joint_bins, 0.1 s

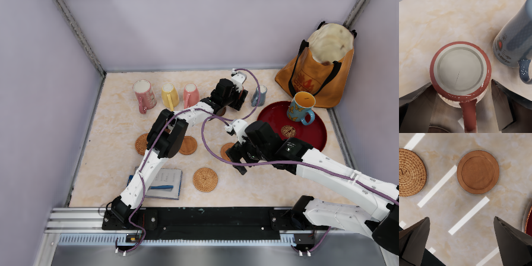R joints 45 64 46 -33 0 -1, 201 -107 125, 43 44 -79, 71 -70 0, 86. L joints -38 149 116 9 1 0, 543 -124 37, 70 -58 -41, -63 -77 1, 73. Camera -107 17 855, 49 4 -87, 1 -100 -4

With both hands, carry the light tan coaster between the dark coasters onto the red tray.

128 128 128 128 128 128 255 128 121 119 129 128 128 216
